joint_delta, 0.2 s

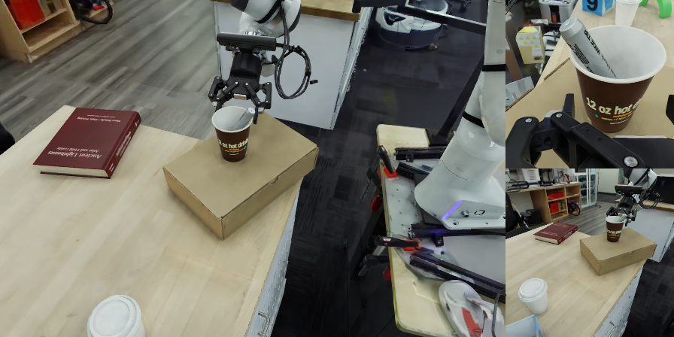R joints -12 21 -10 -114 61 93 42, 552 23 158, 3 89 -45, 100 -3 -1, 88. Camera 404 617 640, 12 -68 -73, -98 -17 0

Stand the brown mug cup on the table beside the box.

R519474507460511544501500
